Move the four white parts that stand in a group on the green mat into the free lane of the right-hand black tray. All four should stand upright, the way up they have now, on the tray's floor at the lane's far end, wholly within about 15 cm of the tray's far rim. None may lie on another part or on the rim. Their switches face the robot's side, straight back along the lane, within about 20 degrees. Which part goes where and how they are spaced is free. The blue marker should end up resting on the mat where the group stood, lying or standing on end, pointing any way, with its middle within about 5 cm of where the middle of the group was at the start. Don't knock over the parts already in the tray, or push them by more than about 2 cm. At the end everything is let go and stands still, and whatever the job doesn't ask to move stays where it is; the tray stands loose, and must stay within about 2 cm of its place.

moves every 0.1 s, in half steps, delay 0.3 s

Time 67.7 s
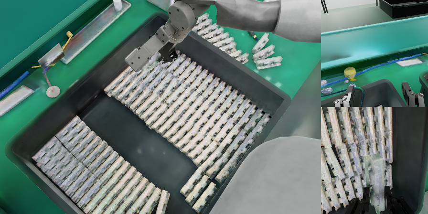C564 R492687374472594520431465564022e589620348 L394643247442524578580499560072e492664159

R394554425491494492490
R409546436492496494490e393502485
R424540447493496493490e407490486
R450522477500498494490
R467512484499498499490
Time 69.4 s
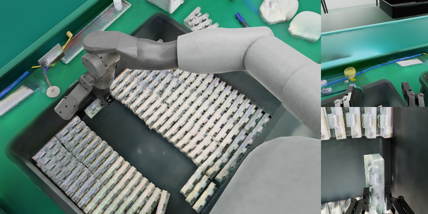C564 R455710354479597509425478563022e547631342 L394643247442524578580499560072e492664159

R500522500
R501514499500500500514
R501508499500500500506
hold
hold
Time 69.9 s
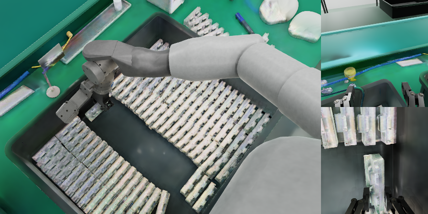C564 R454719355479597509426479564022e544633339 L394643247442524578580499560072e492664159

hold
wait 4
R504484499
R506468498
R522444513
R537428524503502503500
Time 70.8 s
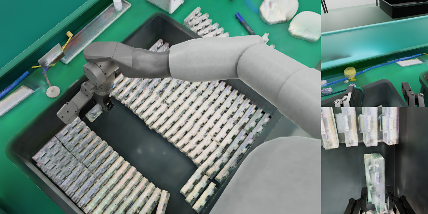C564 R454720354479597509426479564028e545633340 L394643247442524578580499560072e492664159

R562424552508504506500
R580426566511504509500
R596430581511506509500
R598434581509506510500e617448527
R604440579508508509500e617448514
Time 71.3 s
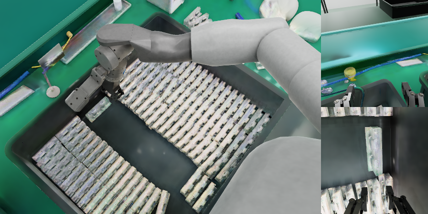C564 R464705361477597512428475564028e558627347 L394643247442524578580499560072e492664159

R608442580511508506500
R613454574508508506506
R619464568505510503506
R626472564504512502500
R627478559501512501500
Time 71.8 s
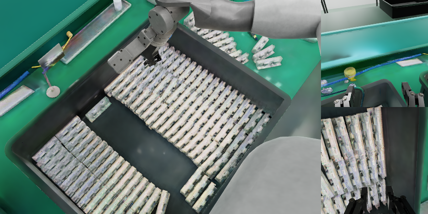C564 R490690381471593522434464566029e587615351 L394643247442524578580499560072e492664159

R635488557499514499500
R638494554500516497500
R643498553499516496500
R644502549496516496500
R643508544496518496500
